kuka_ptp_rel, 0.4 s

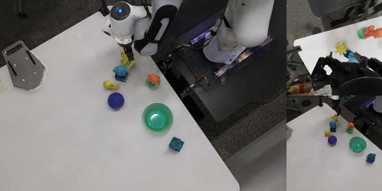R joints -36 16 2 -148 -3 163 -14, 366 -238 157, -1 0 -100, 27 96 0, 88. Camera 548 164 1212, -11 -16 -98, -83 56 0

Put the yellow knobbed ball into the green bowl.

PTP_REL {A1 0.59, A2 4.07, A3 -0.52, A4 0.73, A5 -0.65, A6 3.30, A7 0.73}
GRIP(87.8)
